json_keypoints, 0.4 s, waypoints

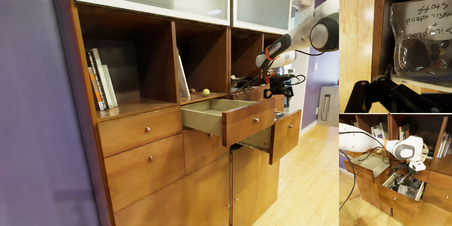R 610 -366 252, -11 -7 -99, 93 34 -13, 88. Camera -10 614 474, 90 -39 -22, -41 -91 -8
{"arm": {"points": [623.1, -358.4, 370.9, 559.4, -384.6, 258.8, 660.1, -348.3, 245.1]}}

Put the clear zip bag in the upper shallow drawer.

{"arm": {"points": [627.1, -363.2, 373.2, 562.3, -385.8, 260.9, 665.0, -354.5, 247.4]}}
